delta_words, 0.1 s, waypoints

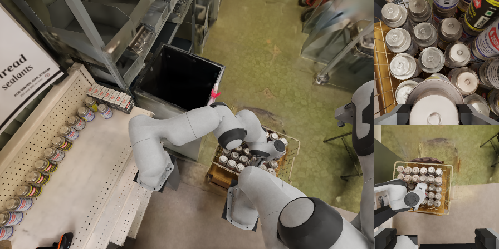R 608 600 246, 0 100 0, 93 0 -37, 78. L 480 1199 268, -5 100 -3, 65 5 76, 43. Camera 1029, 0 92 40, 100 0 0

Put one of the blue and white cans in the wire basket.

R right 0 L down 4 tipaway 0 close 14
